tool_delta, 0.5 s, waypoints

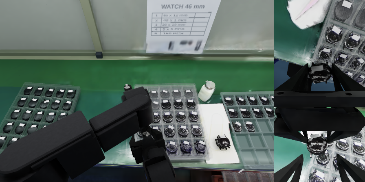R 3 587 201, -26 49 83, 95 -1 31, 63. L -17 585 245, -1 100 0, 95 1 32, 44. Camera 670, -2 84 55, 100 3 0

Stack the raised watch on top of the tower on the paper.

R512494520501499501501 L500500500500500500494
